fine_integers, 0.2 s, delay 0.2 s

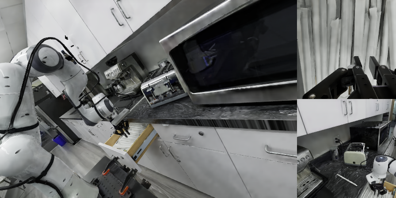R 395 253 -76, 0 4 -100, -100 -9 0, 18. Camera 130 -686 371, 50 81 -32, 62 -58 -53
39482,25321,-7578,-22986,21012,487,1769

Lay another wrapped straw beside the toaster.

39865,25657,-7881,-22913,21012,540,1702
